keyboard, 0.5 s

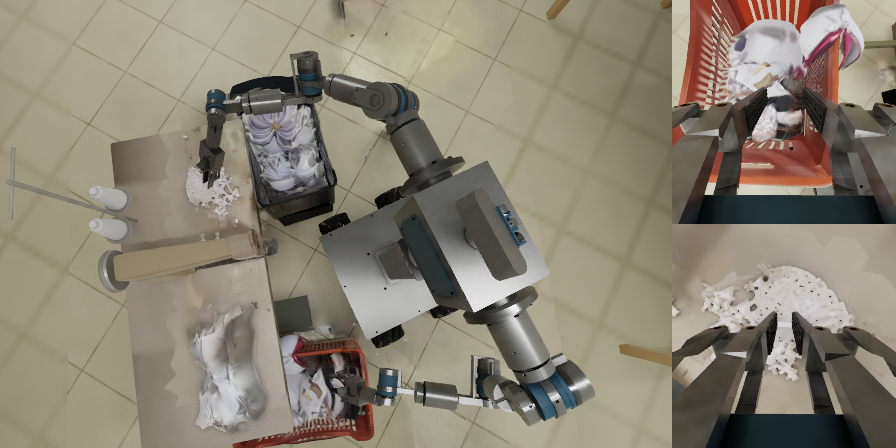R -500 1360 383, -36 87 -35, -70 -1 71, 20. L -9 1498 -393, -47 88 -8, -16 1 99, 46. Base. Camera 1394, 0 99 16, 100 0 0

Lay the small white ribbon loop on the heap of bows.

R> a1 z15 L> z2
